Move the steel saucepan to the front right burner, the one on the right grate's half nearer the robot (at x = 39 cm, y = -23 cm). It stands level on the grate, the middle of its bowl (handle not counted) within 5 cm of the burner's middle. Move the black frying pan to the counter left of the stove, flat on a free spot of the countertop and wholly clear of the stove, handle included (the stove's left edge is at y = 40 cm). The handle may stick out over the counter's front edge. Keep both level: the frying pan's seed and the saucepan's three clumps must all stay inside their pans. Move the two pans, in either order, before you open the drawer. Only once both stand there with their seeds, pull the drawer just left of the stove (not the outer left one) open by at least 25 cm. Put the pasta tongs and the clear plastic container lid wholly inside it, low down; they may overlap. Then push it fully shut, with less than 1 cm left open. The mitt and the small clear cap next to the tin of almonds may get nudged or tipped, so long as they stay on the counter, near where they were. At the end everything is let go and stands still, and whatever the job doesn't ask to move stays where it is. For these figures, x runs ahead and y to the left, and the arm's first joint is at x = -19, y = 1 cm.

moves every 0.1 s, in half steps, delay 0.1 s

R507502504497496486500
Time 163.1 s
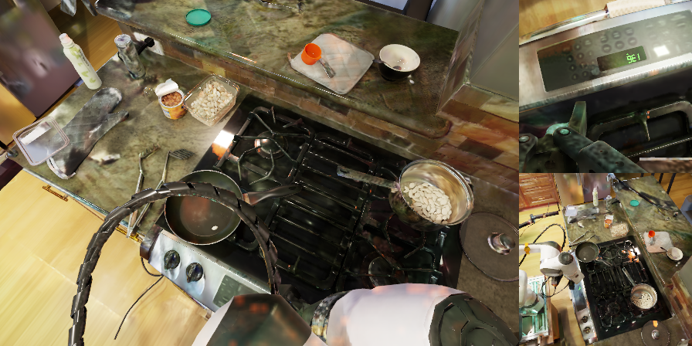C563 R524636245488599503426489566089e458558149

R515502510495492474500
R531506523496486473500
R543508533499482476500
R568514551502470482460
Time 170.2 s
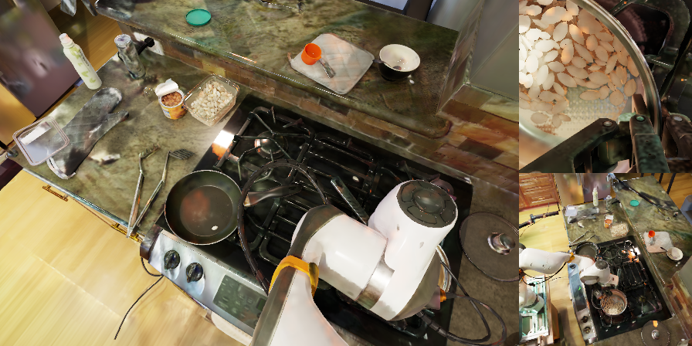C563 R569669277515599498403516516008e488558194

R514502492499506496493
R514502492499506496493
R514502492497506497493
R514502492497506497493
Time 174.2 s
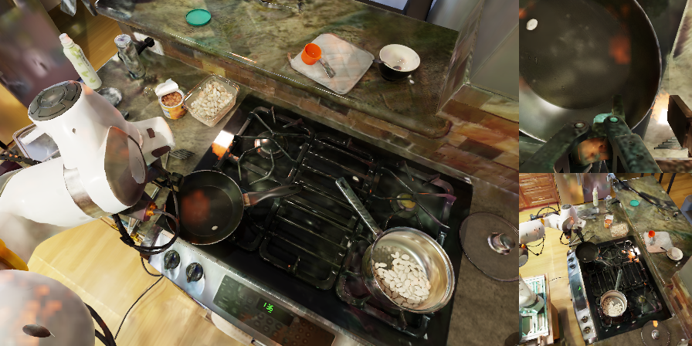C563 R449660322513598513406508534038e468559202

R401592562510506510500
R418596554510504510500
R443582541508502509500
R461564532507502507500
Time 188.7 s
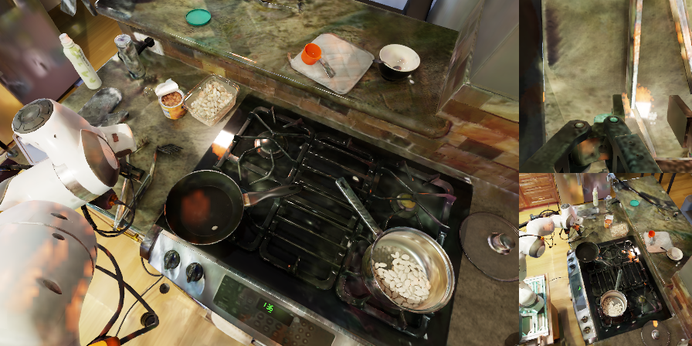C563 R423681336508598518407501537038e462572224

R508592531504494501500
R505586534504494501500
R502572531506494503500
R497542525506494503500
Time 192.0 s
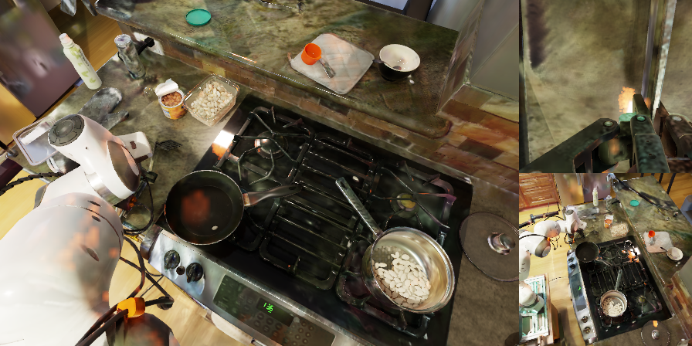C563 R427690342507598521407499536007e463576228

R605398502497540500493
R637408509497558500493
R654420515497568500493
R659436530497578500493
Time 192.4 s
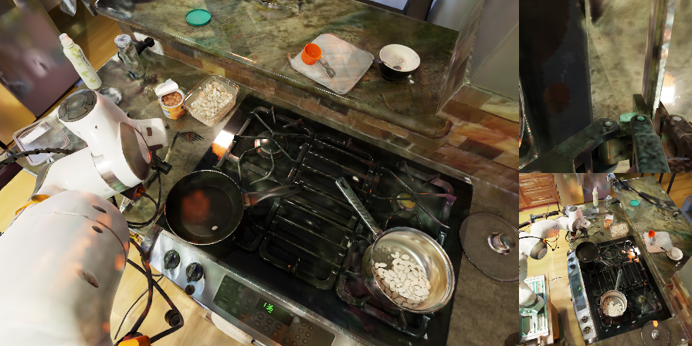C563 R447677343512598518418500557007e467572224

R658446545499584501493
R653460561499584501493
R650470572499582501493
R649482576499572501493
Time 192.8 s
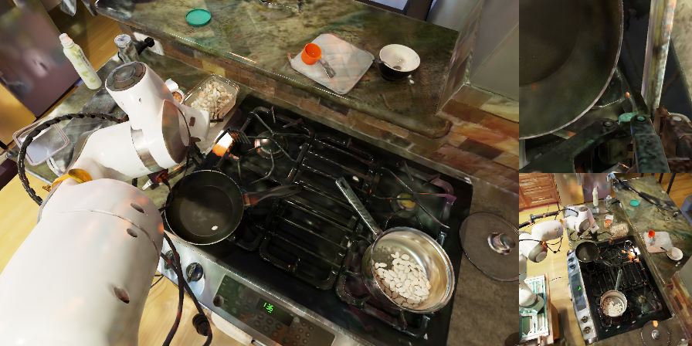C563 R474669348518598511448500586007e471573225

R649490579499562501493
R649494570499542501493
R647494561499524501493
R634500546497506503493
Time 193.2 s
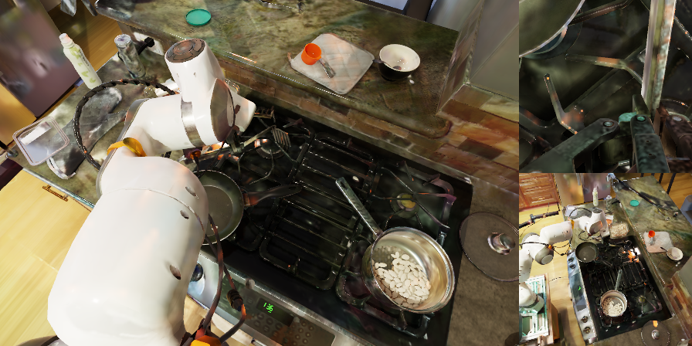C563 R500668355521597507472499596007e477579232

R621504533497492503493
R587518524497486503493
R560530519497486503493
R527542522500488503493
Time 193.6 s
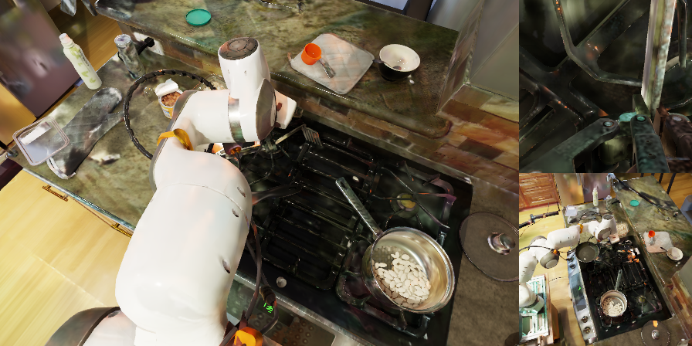C563 R518671356521598506469501595007e483584235

R505548526501490501493
R495550527503494503493
R493548524
R493530521
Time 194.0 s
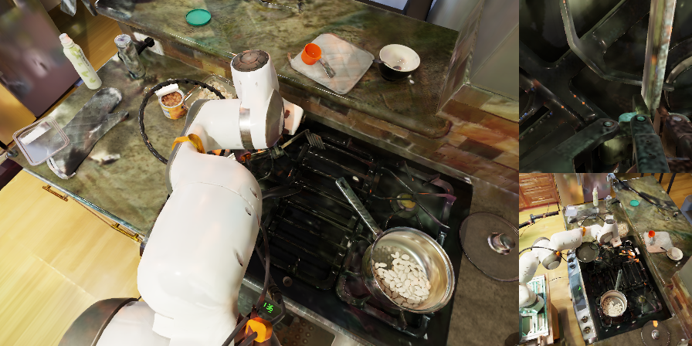C563 R520679356520598506467502594007e484586237

R493514518
R494502517
R493500515
R493500515
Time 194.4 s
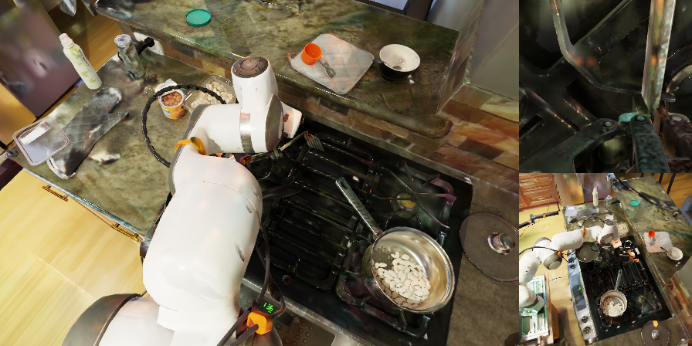C563 R519681357520598506466501594007e484588238

R493500515
R494500514
R496500513
R497498511
R498498510
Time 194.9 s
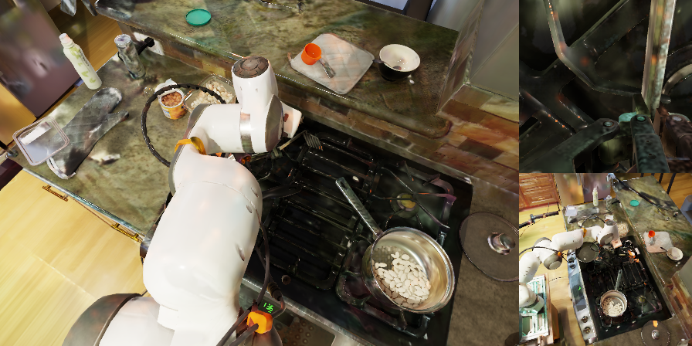C563 R519681358519598507466500594007e484588238

R500498508
R501498504
R503498503
hold
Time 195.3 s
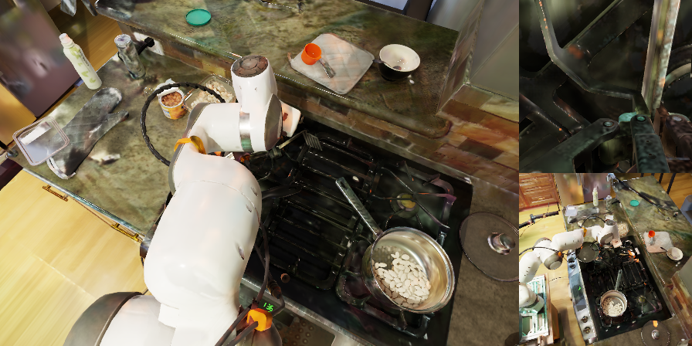C563 R518681359519598508466499594007e484589239

R504498499
R506498497
R504500496
R502502493
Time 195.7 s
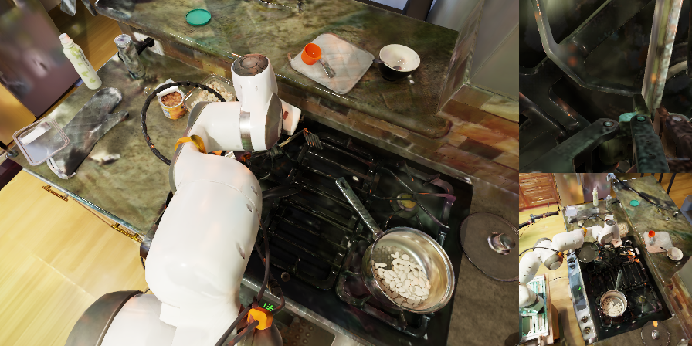C563 R519680360519598508465499594007e485589239

R500502492
R499502493
R499500493
R499500493
R497500494
R499500496
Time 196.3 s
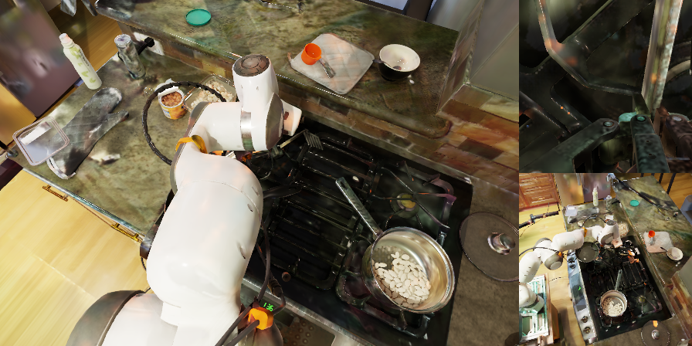C563 R519681359519598508465500594007e485589239

R499500496
R497498494499500499525
R497496494499500499525
R497496494499500499524
R497496497499500499515
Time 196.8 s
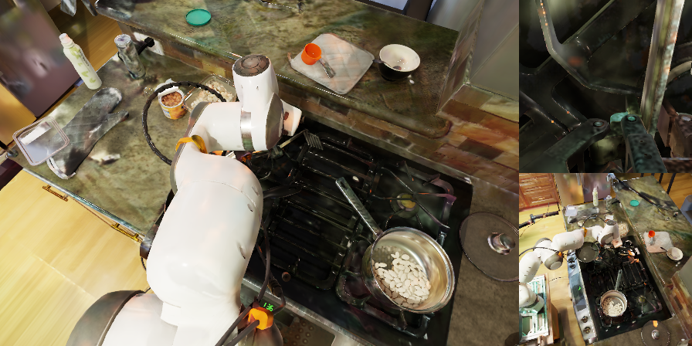C563 R519681359519598507465500594030e485589239

R493470496501500499506
R489444494
R482418487500494492500
R478404480502490484500
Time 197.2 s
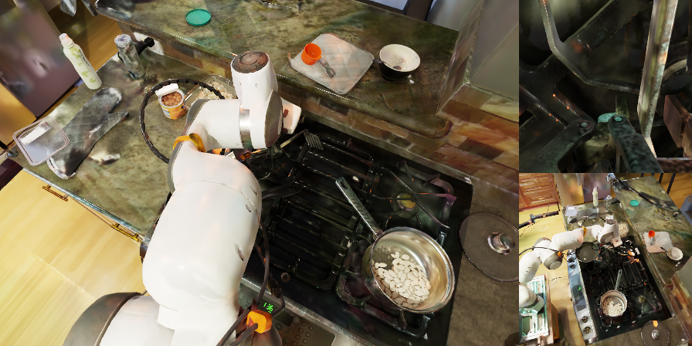C563 R518675359519598508465500594033e483586237

R468406464500476472500
R460416447499464462500
R443434421494450456500
R429446407491438453500
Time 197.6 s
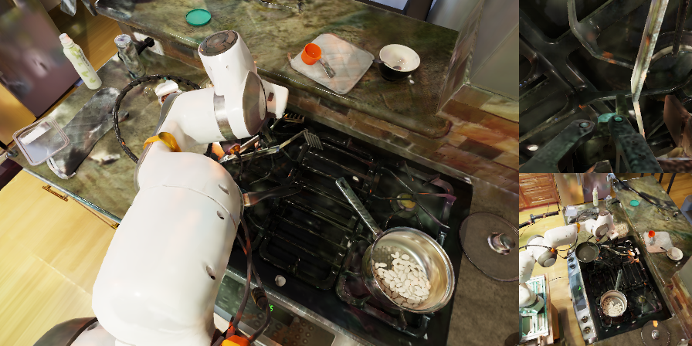C563 R512661355535593510452508587033e478578230

R413464390485426456500
R402478378481420460500
R388494367475416468500
R379502361471412473500
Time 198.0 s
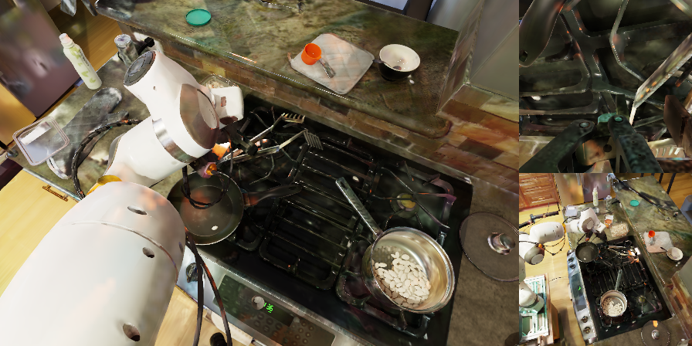C563 R498655341551585516429530564033e472566216

R371512361468410478500
R368516361466410482500
R367520365463410485500
R368524369463410488500
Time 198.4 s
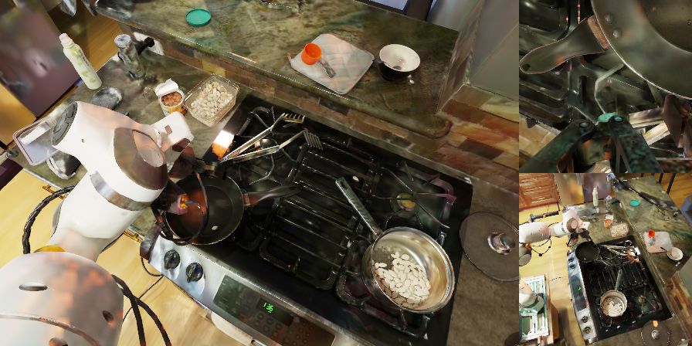C563 R478657322552583521415548523033e469558200

R371526378465410489500
R375528385466412491500
R390526401469422494500
R401524415472432497500
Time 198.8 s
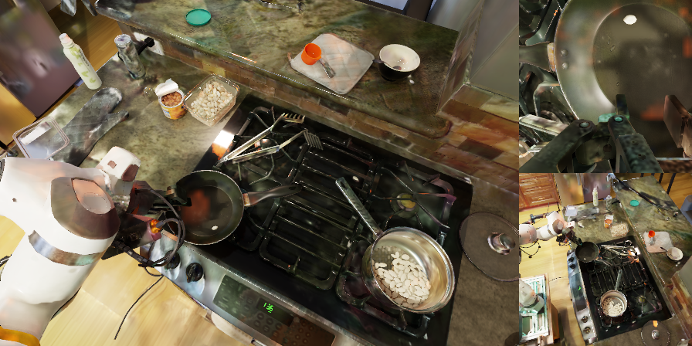C563 R459661305548584526419554477033e468555188

R426520438477446500500
R443516455483458503500
R462512475490472504500
R475508488496482507500
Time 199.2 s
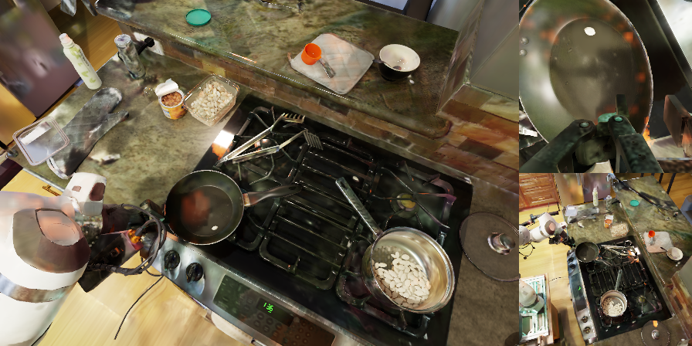C563 R451663297545585526427553456033e467554183

R483506497498488507500
R484506498498490507500
R486506500501492507500
R486506500501492507500
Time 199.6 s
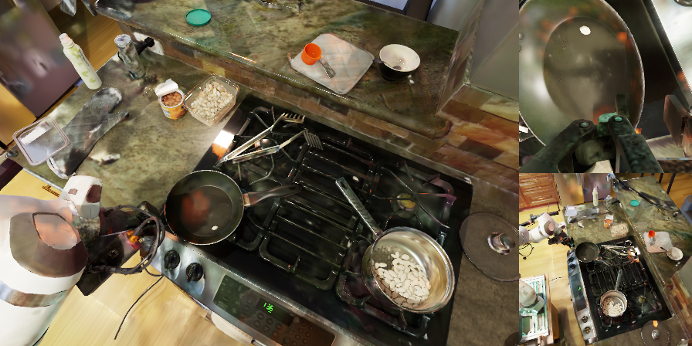C563 R450663296544586527428552453033e467554182

R490504498500494506500
R496502499
hold
hold
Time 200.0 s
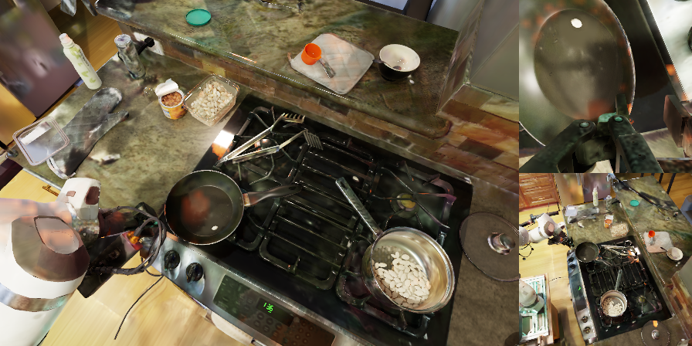C563 R448663296541587528429550451033e468554181

hold
hold
hold
hold
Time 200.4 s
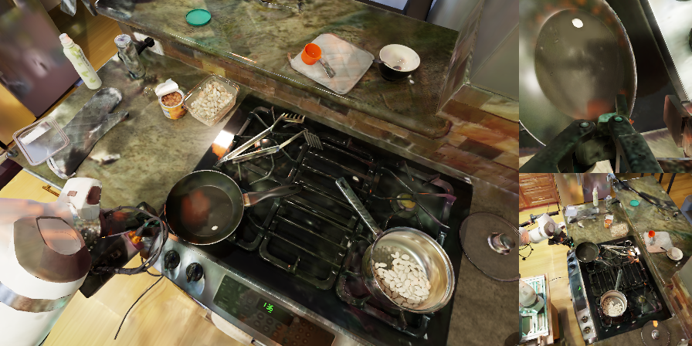C563 R449663296541587528428550451033e468554181

hold
R508522509
R518544516
R528568523
R535584530
R533580532
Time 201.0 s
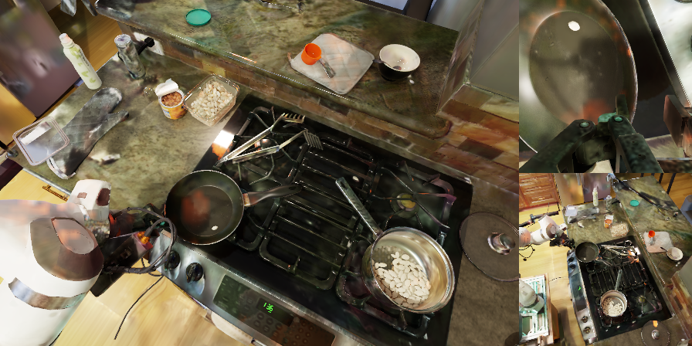C563 R452670297540587528429549450033e468554184

R526572530
R515546524
R505526520504504499500
R500510517506504497468
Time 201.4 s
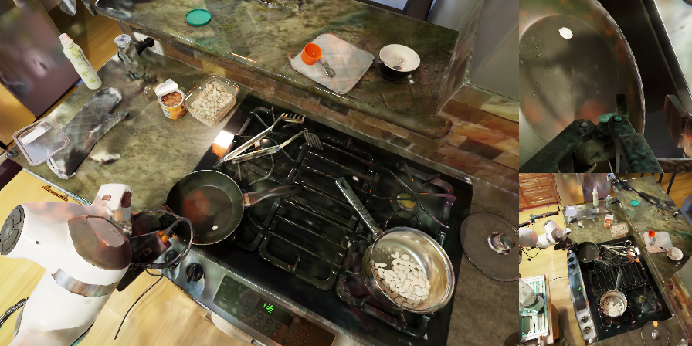C563 R455679299540588526428548449031e467555190

R498502516506504497468
R498500516506502497471
R498500516506502497481
R498502513504502499490
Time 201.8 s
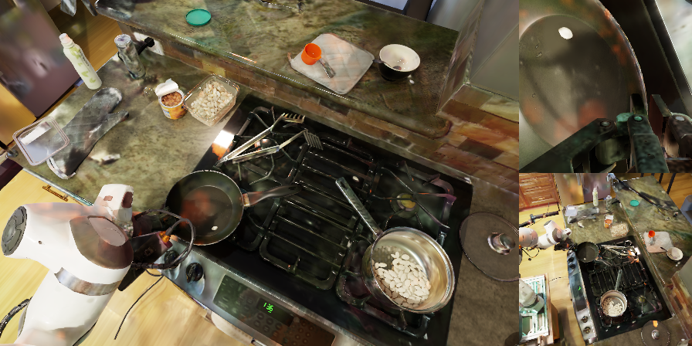C563 R455678300541587527428549450005e467556191

R498502510
R498502507
R499502504
hold
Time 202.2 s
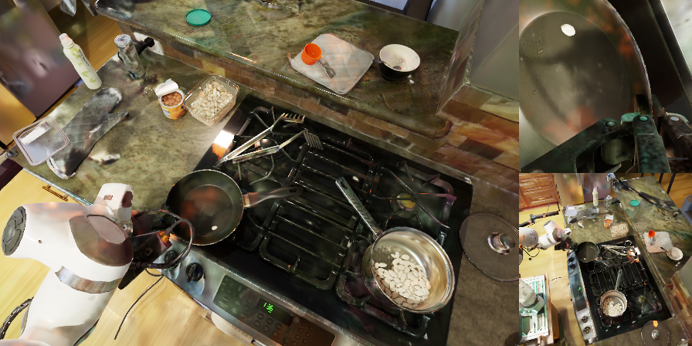C563 R455678301541587528428550452005e467556192

hold
hold
hold
R500486500
R500472500
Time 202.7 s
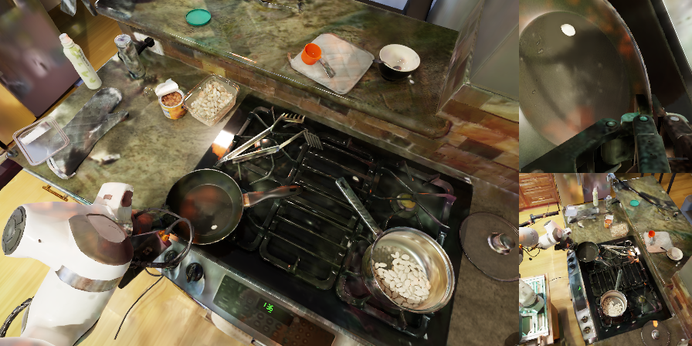C563 R455678301541587528428550452005e467556192

R500462500
R501452499
R504454496
R507458493
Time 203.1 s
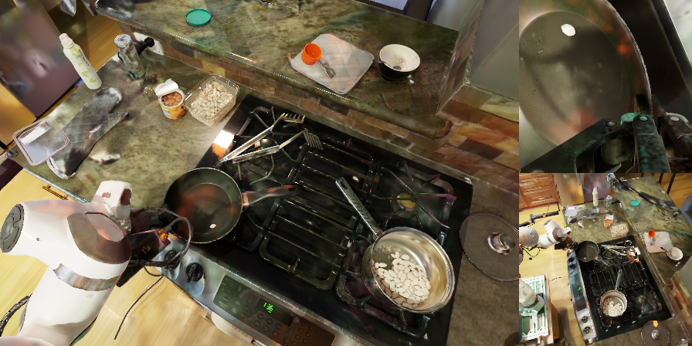C563 R454677302540587529427549452005e467556192

R510462490
R510464487
R510464487
R510464487
R509466489
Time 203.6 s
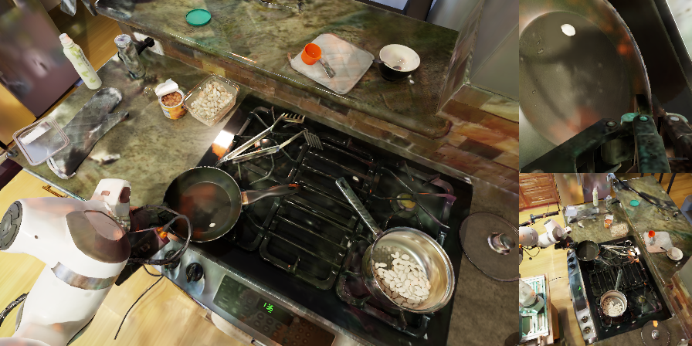C563 R454676302540587528427549452005e467556191

R506474492
R503488494
R500500494
R500508494
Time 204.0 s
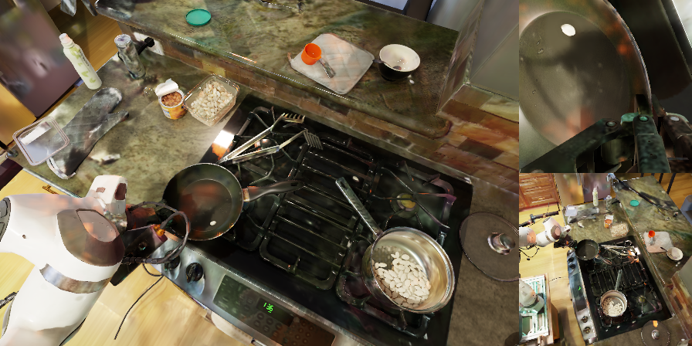C563 R455671302541587529428550452005e467555188

R499510496
R499508499
R499504501
R497502503
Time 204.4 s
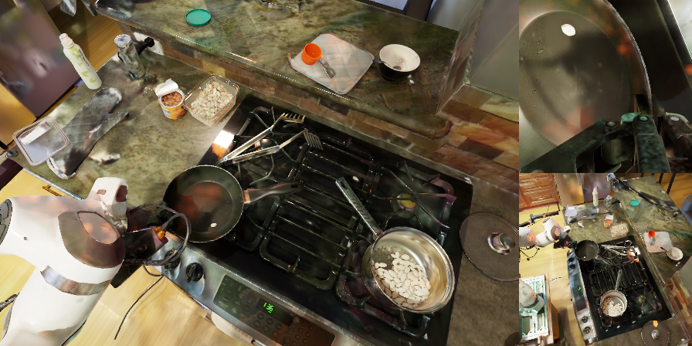C563 R456672301541587528428550451005e467555188

R497502503
R499502504
R499502504
R499502504
R499502504
R488496511500486500496
R478488518500472500496
R463480530500448500496
R456474537503430500496
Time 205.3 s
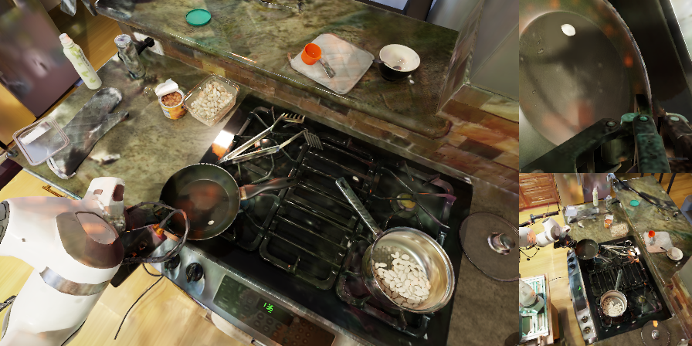C563 R452672302538587531434549443005e468555188

R453474540503418500496
R454476539504412499496
R447488534503412497496
R439496531503412497496
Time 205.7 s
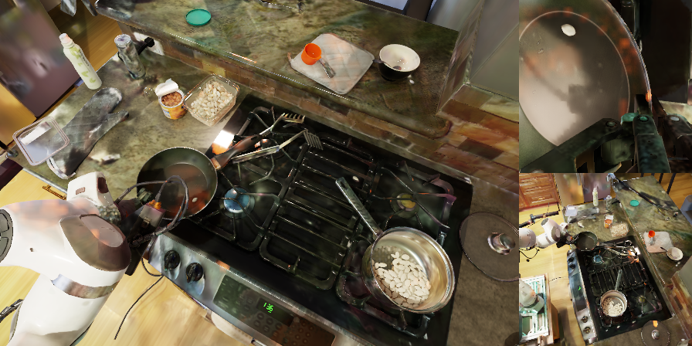C563 R443669309521587544462549421005e468555188

R419514525504414499496
R401532524503418500496
R399546525501428501496
R402552531500436503496
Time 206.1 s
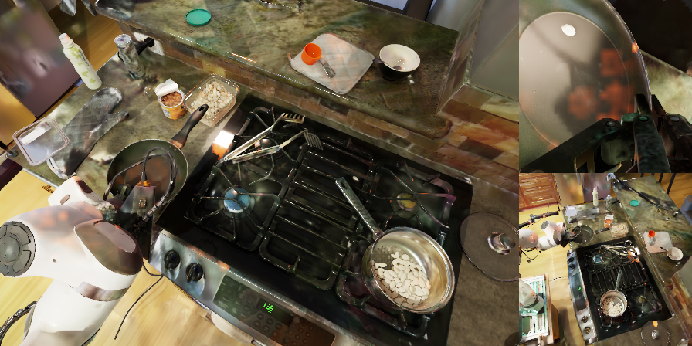C563 R431672311503587549498550413005e467556192

R423554538501450504496
R441552549503460503496
R461556546504472504496
R474560542504480504496
